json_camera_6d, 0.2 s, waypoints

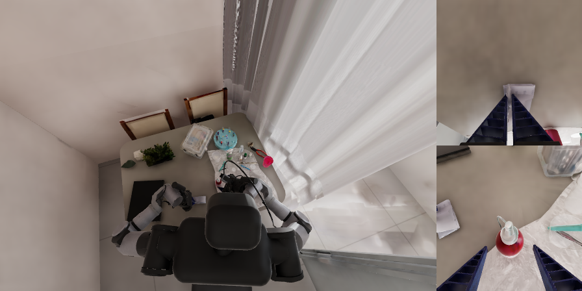R 16 248 1209, -69 2 72, 43 -80 43, 70. L -162 375 1191, 27 43 86, -10 -88 47, 8. Camera 1239, -1 -47 -88
{"right": {"position": [0.016, 0.248, 1.209], "rotation": [-0.583, -0.602, -0.546, 0.426, -0.798, 0.426], "gripper": 0.070}, "left": {"position": [-0.162, 0.375, 1.191], "rotation": [-0.958, 0.214, 0.193, -0.102, -0.878, 0.468], "gripper": 0.008}}

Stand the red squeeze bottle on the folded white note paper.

{"right": {"position": [0.005, 0.250, 1.221], "rotation": [-0.585, -0.601, -0.545, 0.424, -0.799, 0.427], "gripper": 0.066}, "left": {"position": [-0.162, 0.375, 1.191], "rotation": [-0.958, 0.214, 0.193, -0.102, -0.878, 0.468], "gripper": 0.000}}
